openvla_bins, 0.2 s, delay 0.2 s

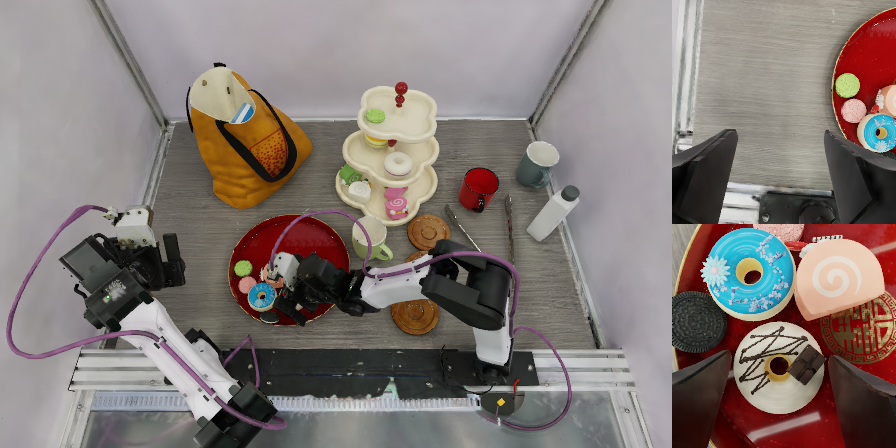R -105 173 980, -74 10 67, 32 -82 47, 80. L -350 81 823, -5 -34 94, 100 -8 2, 71. Camera 961, -2 -50 -87

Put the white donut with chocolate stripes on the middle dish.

128 128 128 128 128 128 139 128 128 128 128 128 128 212
